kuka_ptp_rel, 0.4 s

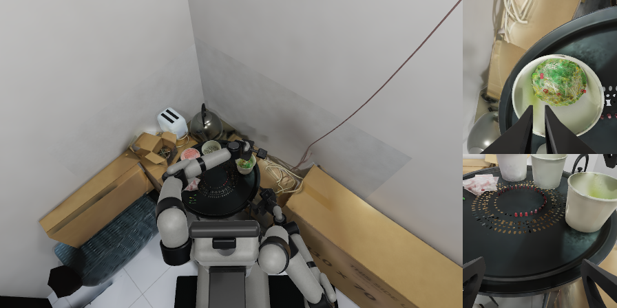R joints 59 51 22 -149 22 8 -27, 309 -122 89, 67 66 -34, 70 -71 1, 89. L joints -53 7 -65 -79 -23 35 -63, 514 -88 132, 17 -19 -97, -91 35 -23, 10. Camera -172 -37 1305, 51 3 -86, 1 -100 -2

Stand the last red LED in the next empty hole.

R: GRIP(90.0)
L: PTP_REL {A1 1.55, A2 -0.63, A3 0.17, A4 1.49, A5 -0.71, A6 -0.61, A7 1.14}
L: GRIP(9.7)
